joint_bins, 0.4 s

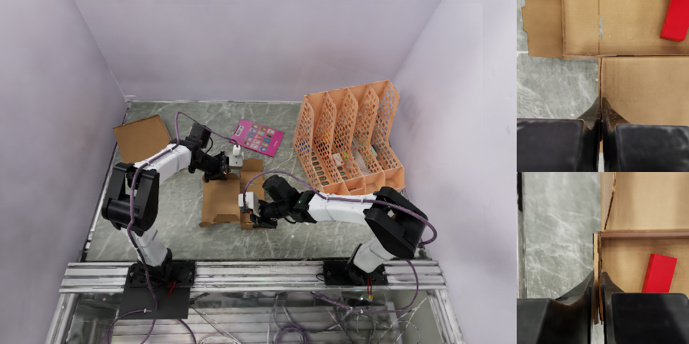R joints 54 90 42 -2 -27 -27, 158 16 44, -3 73 -68, 100 3 -1, 8. L joints -17 99 64 -34 38 67, 322 120 72, 8 -67 -73, -99 -1 -10, 1. Camera -186 43 943, 52 -4 -85, -1 -100 4

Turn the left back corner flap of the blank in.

128 128 128 128 128 128 0 128 128 127 128 129 130 82
